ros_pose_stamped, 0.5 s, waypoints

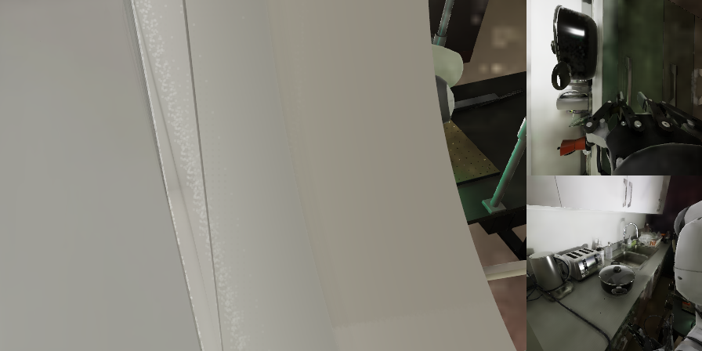R 360 342 -57, 87 -38 -32, -34 2 -94, 37. Camera 782 1022 1162, -24 -67 -70, -94 33 0
pose: {position: {x: 0.3598, y: 0.3422, z: -0.0567}, orientation: {x: -0.483, y: 0.652, z: -0.508, w: 0.288}}
gripper: {position: 0.0366}

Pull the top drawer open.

pose: {position: {x: 0.3968, y: 0.3263, z: -0.0776}, orientation: {x: -0.484, y: 0.654, z: -0.507, w: 0.284}}
gripper: {position: 0.0002}
